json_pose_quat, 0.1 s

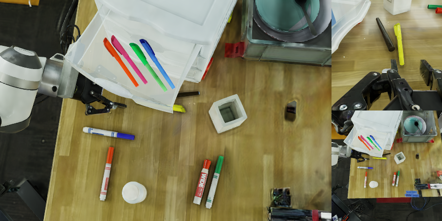R 613 68 36, 53 -73 -43, -81 -59 0, 34. Camera 513 -197 955, 17 17 -97, 71 -70 0
{"arm": {"position": [0.613, 0.068, 0.036], "rotation": [0.244, 0.754, -0.384, 0.474], "gripper": 0.034}}

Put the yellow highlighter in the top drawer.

{"arm": {"position": [0.636, 0.042, 0.020], "rotation": [0.242, 0.755, -0.383, 0.474]}}
